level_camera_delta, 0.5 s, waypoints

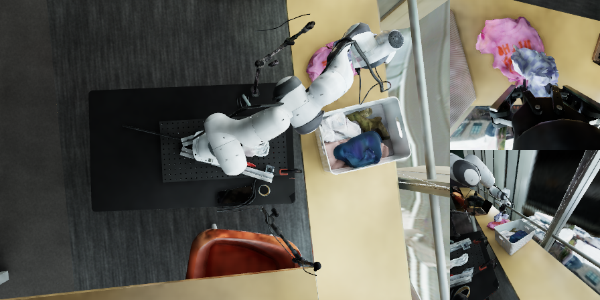R 618 1855 485, -11 99 12, -18 -14 97, 52. Camera 2008, 1 100 2, 100 -1 0

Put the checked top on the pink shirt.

R509533511499501497528
